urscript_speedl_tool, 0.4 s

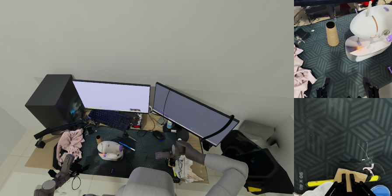R 222 1147 377, -7 100 0, -1 0 100, 8. L -404 1043 336, 37 59 72, 90 -1 -44, 70. Camera 1168, 2 73 68, 100 -3 0

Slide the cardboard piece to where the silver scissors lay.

speedl(in_tool([-0.039, 0.017, 0.028, -0.01, 0.01, 0.10]), a=5) # right
rq_move(222) # right
speedl(in_tool([0.000, 0.000, 0.000, 0.00, 0.00, 0.00]), a=5) # left
rq_move(0) # left
